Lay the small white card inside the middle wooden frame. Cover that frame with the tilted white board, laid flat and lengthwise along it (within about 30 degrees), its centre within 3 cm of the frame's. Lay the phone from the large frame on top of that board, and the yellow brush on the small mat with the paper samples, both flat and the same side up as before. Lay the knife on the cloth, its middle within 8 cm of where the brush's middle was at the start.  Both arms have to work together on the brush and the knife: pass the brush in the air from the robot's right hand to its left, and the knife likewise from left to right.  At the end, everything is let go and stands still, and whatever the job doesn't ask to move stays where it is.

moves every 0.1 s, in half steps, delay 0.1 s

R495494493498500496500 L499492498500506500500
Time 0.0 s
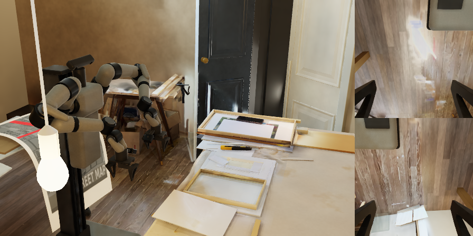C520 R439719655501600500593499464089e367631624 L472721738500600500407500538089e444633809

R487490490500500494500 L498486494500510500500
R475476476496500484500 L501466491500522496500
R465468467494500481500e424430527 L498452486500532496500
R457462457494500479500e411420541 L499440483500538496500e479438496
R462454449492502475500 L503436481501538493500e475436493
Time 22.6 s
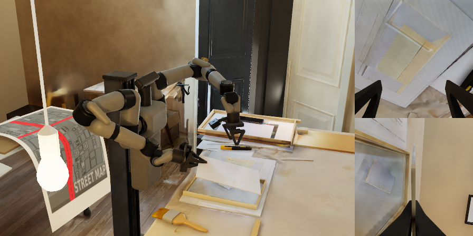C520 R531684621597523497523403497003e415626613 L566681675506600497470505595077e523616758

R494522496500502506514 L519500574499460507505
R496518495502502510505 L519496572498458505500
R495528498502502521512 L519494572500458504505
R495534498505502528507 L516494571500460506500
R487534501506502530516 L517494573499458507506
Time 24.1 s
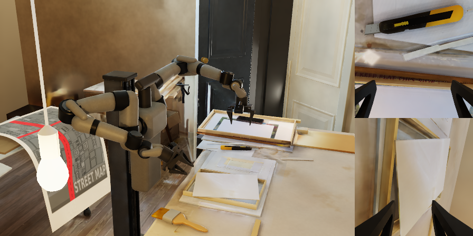C520 R513687616581559499559419493049e392632634 L580679727502600491402503521089e503617777

R485480474502504506506 L521500572493458499500
R492498490504502505500 L521498573493458499500
R494504491 L521502572493458499500
R496506495e493522499 L519504572493458499500
R497506497e491524499 L519506572493458499500
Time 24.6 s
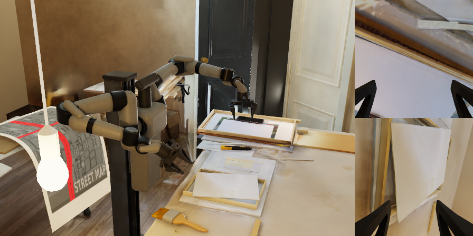C520 R511683612579561498561421494053e390634637 L585679744507599488401505485089e499618780

R499506498 L519504572493456499500
R500506500 L521502572493458499500
R497506499 L521500572493458499500
R499504498 L521502572493458499500
R499504498 L519504572493458499500
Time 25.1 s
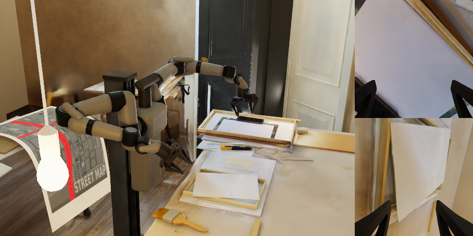C520 R511684613579561498561421492053e389637637 L591679761514598486413505451089e499619781

R498504496 L519506572495458498500
Re496516500 L517504573495458498500
Re496518500 L518504570494458500500
L518504570494458500500
L517506562496462500500
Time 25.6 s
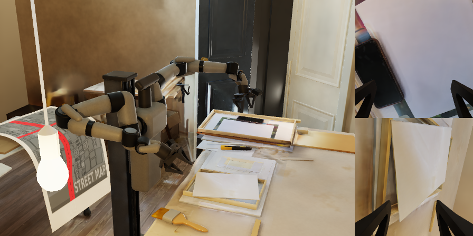C520 R511684612579561498561421492053e388638637 L596678780520597487437503423089e502620781

L511508537496478500500
L509506529496482500500
L509504529496480500500
L508504531498480501500
L505506524498484501500
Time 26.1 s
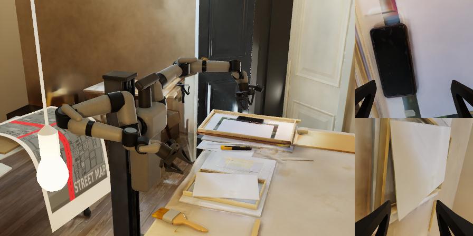C520 R511684612579561498561421492053e388638636 L598678789523597489452501412089e505621780

L507504517498488501500
L506504515498490501500
L503504512498492501500
L502504510498492501500
L502502510498492501500
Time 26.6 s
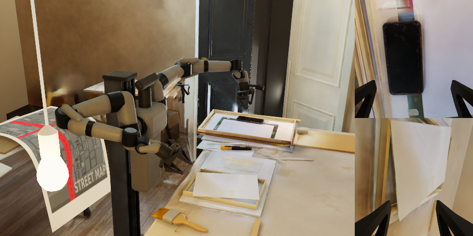C520 R511684612579561498561421492053e388638636 L600679793524596489459500409089e508621779

L504502509500492500500
L503504507500494500500
L502504504
L499504503
hold
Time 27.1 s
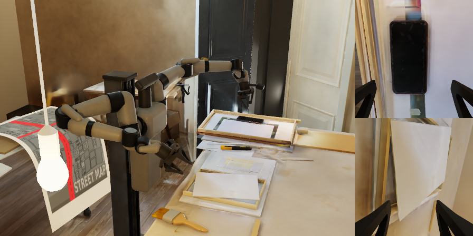C520 R511684612579561498561421492053e388638636 L600679795525596490463500407089e509622779

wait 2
L503512501
L507522501
L514542503
L522556500
L519562499
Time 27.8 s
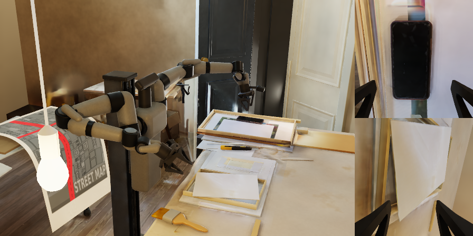C520 R511684612579561498561421492053e388638636 L603685796525596490464500407089e511623778

L513554499
L510540498
L508532499
L506526498
L504522498
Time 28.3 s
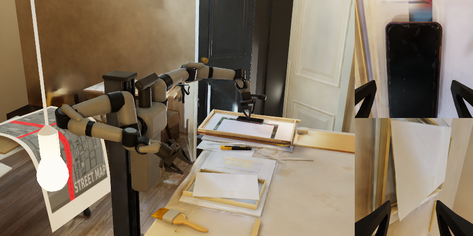C520 R511684612579561498561421492053e388638636 L604695796524597490464500407089e514627778

L501518497
L501516497
L502512499
L502512499
L500514500
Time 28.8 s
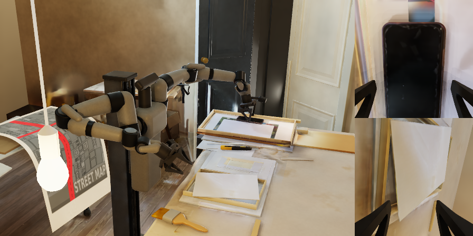C520 R511684612579561498561421492053e388638636 L605698796525596490464500407089e515628778

L500514500
L500512500
L498508501
L498504501
hold
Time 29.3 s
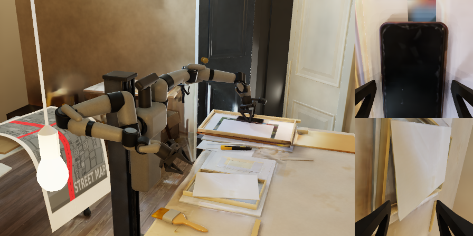C520 R511684612579561498561421492053e388638636 L605700796525596490464500407089e515628778

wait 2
L500502500500500500492
L500502500500500500492
L502502499500500500485
L502502499500500500485
L502502499500500500485
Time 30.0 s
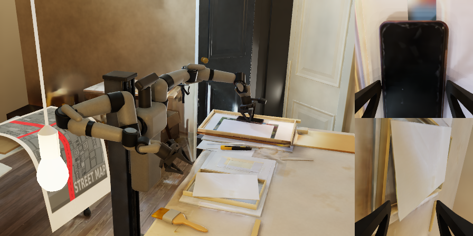C520 R511684612579561498561421492053e388638636 L605700796525596490463500407073e515628778

L500502500500500500485
L500502500500500500492
L500502500500500500492
R497500497497496503500 L498488496500500500492
R495500493495492504500 L498474494
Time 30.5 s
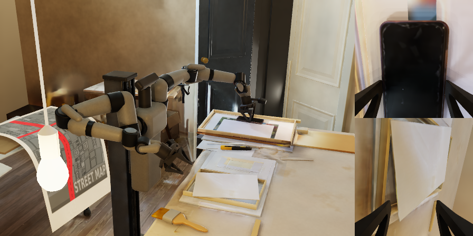C520 R511685612578562498562422492053e388638636 L605700796525596490463500407073e515628778

R493498488490488508504 L496448491
R491494482487484510504 L498426486
R495494487490488506500 L500436485
R491498484489488509500 L497446471498508496490
R489496483486482512500 L488450460500512500490
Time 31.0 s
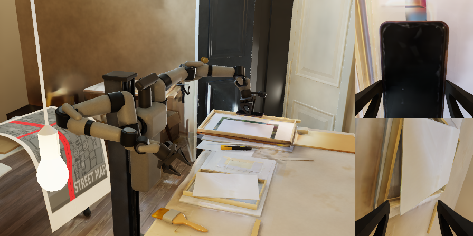C520 R509685609574567502567426502056e390637634 L604688793525596490462500408073e512624778

R488496475484482513506 L481458443500518500490
R488498477484482513506e510498483 L478474442501520497490
R487500479484480513507e510496483 L475488434499522498490
R488494477483480511500 L474494437499522498490
R487498479484480513505 L477490438499524498490
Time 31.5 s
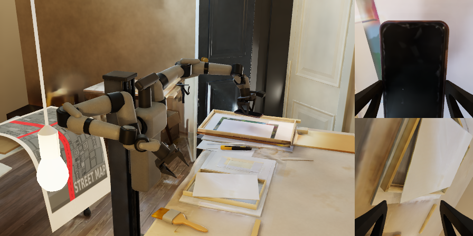C520 R505683604566575504573435522064e392635631 L598684777521597486446499416073e506621779

R488496477484482513500 L477490434499524498490
R487502479485482515505 L479490433499524498490
R485502478485480515500 L479492433498524496490
R484502476485480515505 L477492434498524496490
R486502476485482515500 L475492433499524498490
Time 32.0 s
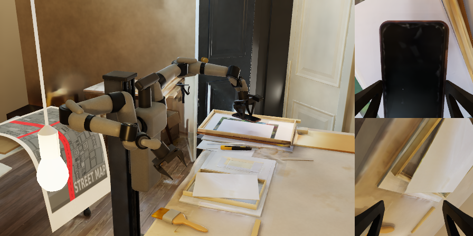C520 R502682598557582504574447540070e396631627 L592684760518597481429499430073e502620780

R486502477485482515505 L477490434499524498490
R486500477485482515500 L478490431499526498490
R484500476485482515500 L478492429499526498490
R486502477485480515500 L478494429501526497490
R486502477485480515505 L478494429501526497490
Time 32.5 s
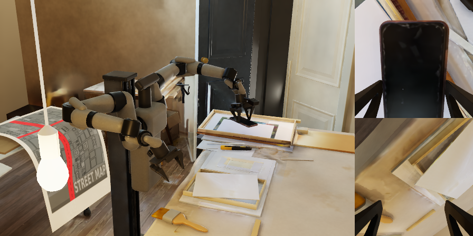C520 R499681592546589501573462557074e400628623 L585684743513596477416498446073e501619780

R486500477485482515505 L478494429501526497490
R487498479486482514506 L479494427501526497490
R486500477486480514500 L477494427502528499490e516504496
R486500477486480514505 L477494427500528500490e517504495
R487500479486482514500 L477498432500524500490
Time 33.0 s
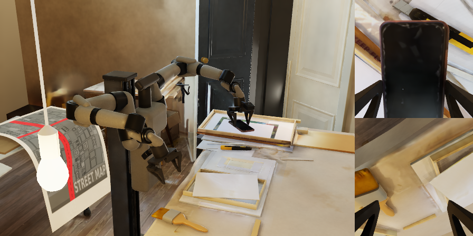C520 R495681586535594495567479571082e405625620 L580682724509596474405500468073e504618778

R487498479488482513505 L475506439500522500490
R487498479488480513500 L474500431500526500490
R486498477486480514505 L474498426500528500490
R487500479486480514500 L476494426501528497490
R491500482489486511500 L479492427500526496490
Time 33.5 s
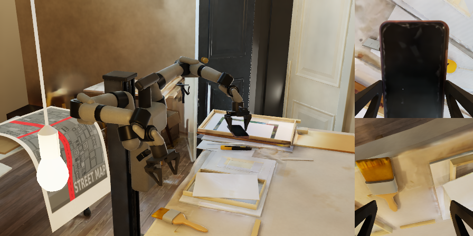C520 R492680581525596489556495583088e409623618 L574684709502596473401498486073e509618775

R492500486493490509500 L476494426499526498490
R495500493498494505500 L476494426499528498490
L474496426501528497490
L475496428501528497490
L474496426500526500490
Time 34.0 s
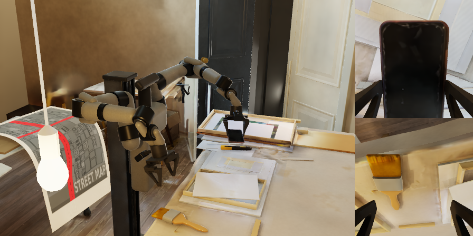C520 R492680579523596487553499585088e411622617 L568683691497596473400499508073e515617768

L475498428500526500490
L475500428500528500490
L478498429499526498490
L479496428499526498490
L477496427501526497490e537512459
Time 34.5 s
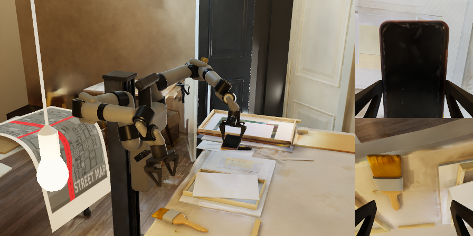C520 R491680579522597487553499585088e411622617 L561683674490596474405499530073e522618759

L477498427501526497490e536514455
L474502431500524500490
L473504433501524502490
L478498429500526500490
L477496427499528498490
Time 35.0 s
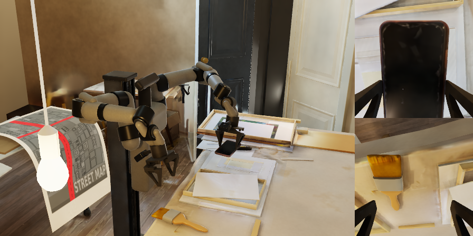C520 R491680579522597487553499585088e411622617 L555683657485596477413498550073e530620748

L474496426499526498490
L473498429501526497490
L475498433501524497490
L478498440500522500490
L483498453500516500490
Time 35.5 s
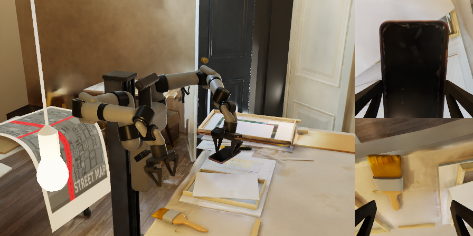C520 R491680579522597487553499585088e411622617 L549683641481596480426499567073e534622735

L489498461499512498490
L490498470499512498490
L491496473499510498490
L494496479500508500490
L494496481500506500490
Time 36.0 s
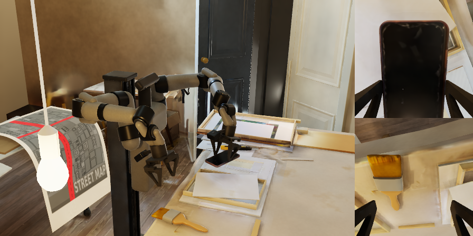C520 R491680579522597487553499585088e411622617 L547683634479596482432499573073e535623729

L498496486
L497496488499504498490
L499496487499506498490
L497496486
L497496486499504498490
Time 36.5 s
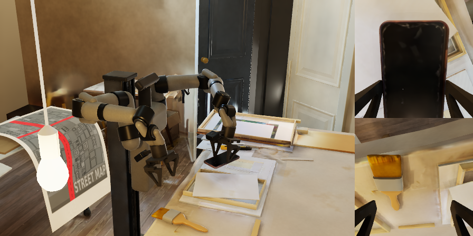C520 R491680579522597487553499585088e411622617 L546683631479596483434499575073e535624726

L498496490
L502496495
L501496497
L501496497
L502496499e504508500
L502496499e504508500
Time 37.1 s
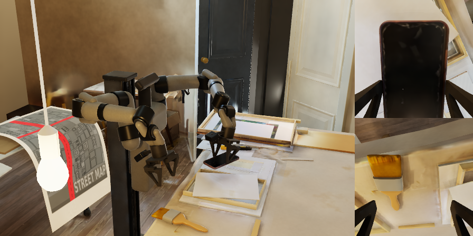C520 R491680579522597487553499585088e411622617 L546683630479596483435500576073e535624725

hold
hold
hold
B504497500
B507493500
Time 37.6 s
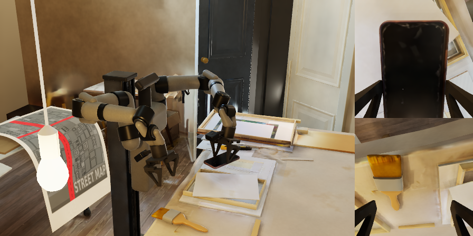C520 R491680579522597487553499585088e412622616 L546683630479596483435500576073e536625724

B510489500
B511486500
B512485500
B511484500
B512484500
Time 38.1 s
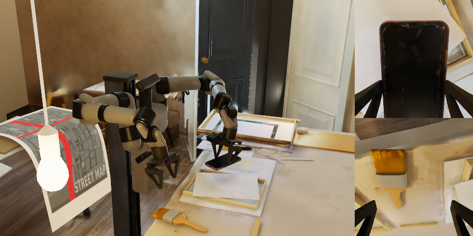C520 R493680575522597487553499585088e413622612 L547682625479596483435500576073e537625720

B512484500
B512484500
B512484500
B511484500
B511484500
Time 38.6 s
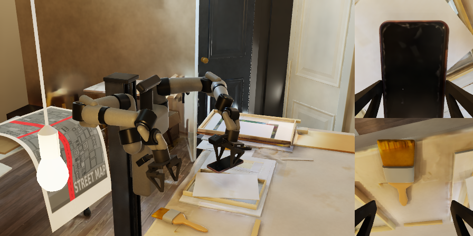C520 R494680568522597487553499585088e414622606 L549682619479596483435500576073e538625714

B511484500
B511484500
B512485500
B512485500
B509489500
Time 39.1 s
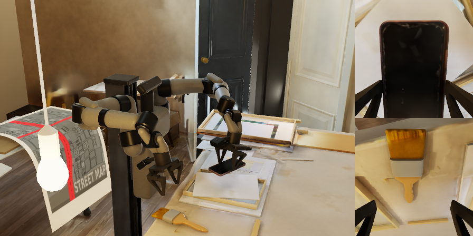C520 R496680562522597487553499585088e415622601 L550682613479596483435500576073e540625709

B506492500
B503496500
hold
hold
hold
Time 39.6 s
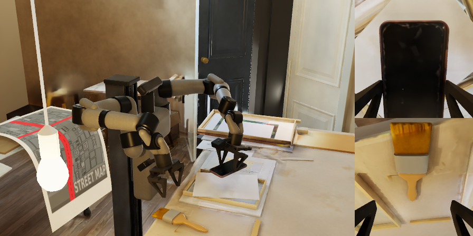C520 R496680561522597487553499585088e416622599 L550682611479596483435500576073e541625706

R500516500497500499500 L498514496
R499528498497498497500 L497528493
R503550501497498493500 L495550487
R498574501496500491500 L492566481
R496578502497500493500 L492562486
R499572503497500493500 L496550491
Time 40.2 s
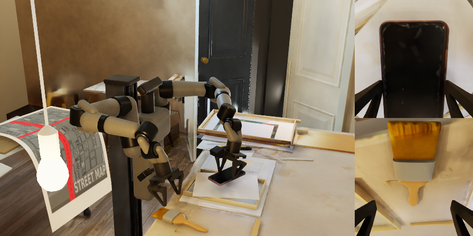C520 R496691559528595483552500585088e414624599 L548693609478596483436499577073e542629704

R503564503 L502532495
R501562508 L503522497
R502546506 L502512499500500500518
R501538508 L501506497500500500518
R503520507 L501502497500500500514
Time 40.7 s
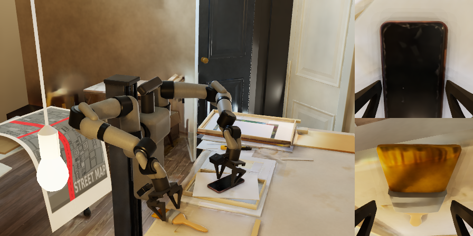C520 R496703558530594481553500585088e413625599 L549697608478596483436499576088e543632703

R503510507
R503506507 L506478504
R503506507 L507460508
R503506507 L510452509
R503506507 L511468515
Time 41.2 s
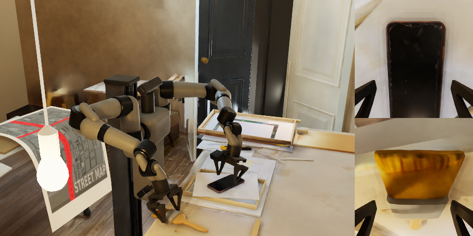C520 R496704559530594482552500585088e413625599 L550691609480596483435500576089e542630704

R502504504 L509482518
L509486518
L505486513
L501488508
L501492508
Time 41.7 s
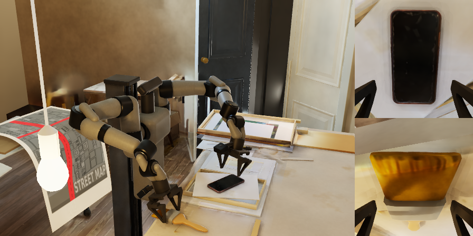C520 R496704559530594482552500585088e413625599 L553687612480596483435500576089e541627706

L499494509
L501492508
L500492506
L500492506
L500496504
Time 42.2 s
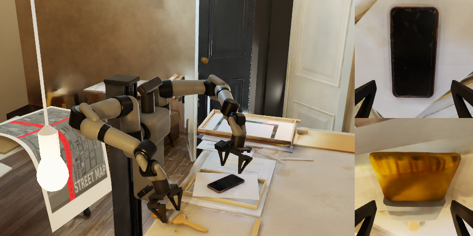C520 R496704559530594482552500585088e414625599 L554685613480596483435500576089e541626708

hold
L496500502
L496502502
L496502502
hold
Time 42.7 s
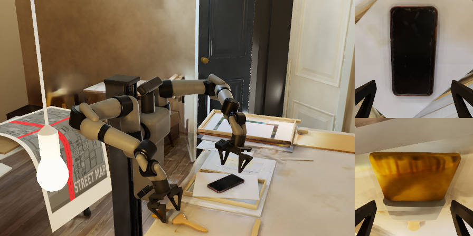C520 R496704559530594482552500585088e414625599 L554685613479596483435500576089e541626708

hold
hold
R500502500500500500491
R500502500500500500491
R500502500500500500482
R500502500500500500482
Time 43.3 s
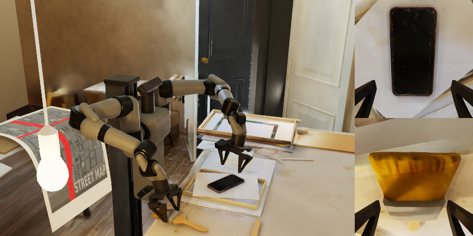C520 R496704559530594482552500585073e414625599 L554684613479596483435500576089e541626708

R500502500500500500482
R500502500500500500482
R500502500500500500482
R500502500500500500491
R500502500500500500491
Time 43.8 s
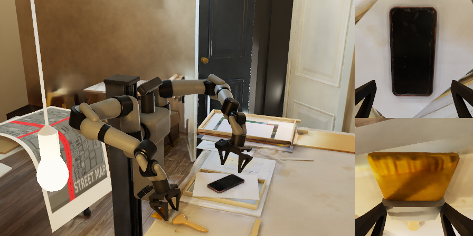C520 R496704559530594482552500585062e413625599 L554684613479596483435500576089e541626708

R502486504500500500491 L503498507499506498500
R506472509 L508496514499514498500
R507450517 L519492525500520496494
R515428520 L526490533501524493494
R514432514 L524492531501520493500
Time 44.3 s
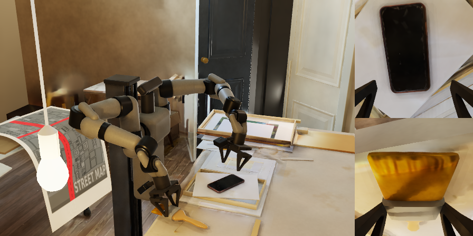C520 R498697562529594483552500586062e413625599 L555683618478597486447500585083e541626712

R517448526 L527490534501526493495
R521454541499498498490 L529486540501534491495
R533464555498496494490 L533486545501536491491
R537480558496496495490 L539488549501534491494e493494525
R538492562 L537488550501536493492e493492520
